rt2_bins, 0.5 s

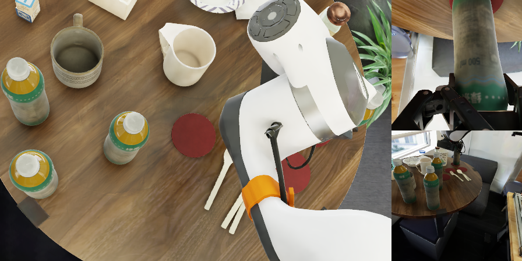R 642 -265 135, -14 -70 -69, 98 -20 0, 60. Camera 446 202 848, 22 -24 -95, -6 -97 24

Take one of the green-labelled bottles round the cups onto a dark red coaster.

0 129 128 128 128 128 128 197
